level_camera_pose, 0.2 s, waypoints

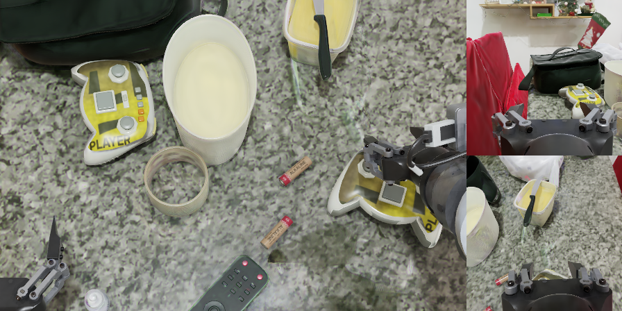R 191 875 350, -16 78 60, 98 4 20, 58. L -253 869 242, -2 25 97, 100 1 2, 90. Camera 993, 0 94 35, 100 0 0
R548719338484578560598504520058 L437717310498525597600501502090

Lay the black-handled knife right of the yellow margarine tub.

R539718349490582556599503512047
